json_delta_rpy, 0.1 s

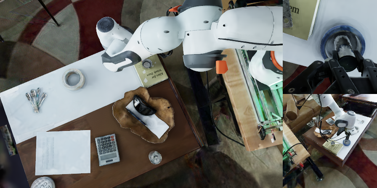R 590 -286 64, 0 0 -100, 88 48 0, 34. Camera 548 186 1271, -4 -20 -98, -98 21 0

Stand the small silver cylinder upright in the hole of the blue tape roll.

{"arm": {"grip": 0.00}}
